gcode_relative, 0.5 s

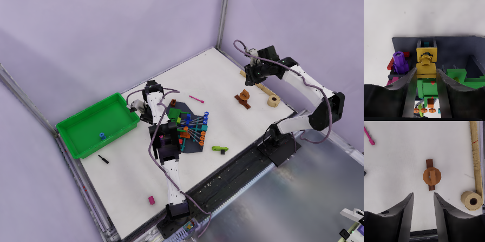R 277 -341 209, 65 -9 -76, -13 -99 1, 32. L 399 143 109, 18 16 -97, 66 -75 -1, 32. Camera -167 411 1055, 45 -33 -83, -60 -80 0

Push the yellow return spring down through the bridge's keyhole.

T1 G91 G1 X0.0 Y0.0 Z0.0 A0.0 B0.0 C0.0 S31.1
T2 G91 G1 X0.2 Y-0.5 Z-0.2 A0.0 B0.0 C0.0 S0.0
